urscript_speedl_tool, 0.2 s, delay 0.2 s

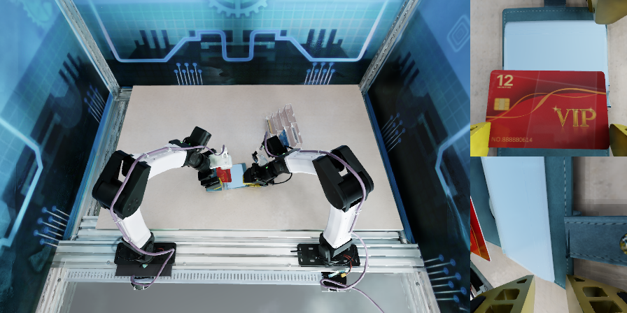R 37 934 418, -68 73 -7, 73 68 6, 22. L -75 911 451, 48 87 8, 13 1 -99, 84. Camera 953, -1 87 50, 100 1 0

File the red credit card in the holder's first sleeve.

speedl(in_tool([0.000, 0.000, 0.000, 0.00, 0.00, 0.00]), a=5) # right
rq_move(196) # right
speedl(in_tool([-0.019, -0.004, -0.012, -0.01, -0.02, 0.01]), a=5) # left
rq_move(55) # left
